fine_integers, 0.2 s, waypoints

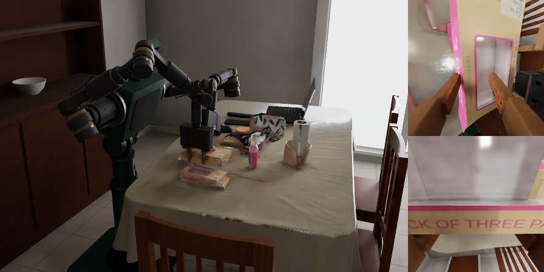R 363 -116 103, 0 0 -100, 98 -18 0, 60. L 381 -26 133, 8 -49 -87, -17 -86 48, 32. Camera 961 -1679 819, -32 88 -34, 94 34 0
36311,-11611,10264,-24087,-20134,68,5951,38118,-2556,13251,26195,-1944,1629,3226

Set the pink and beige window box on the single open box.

36263,-10164,10252,-24006,-20143,-35,5954,38149,-1354,13265,26151,-1931,1599,3200
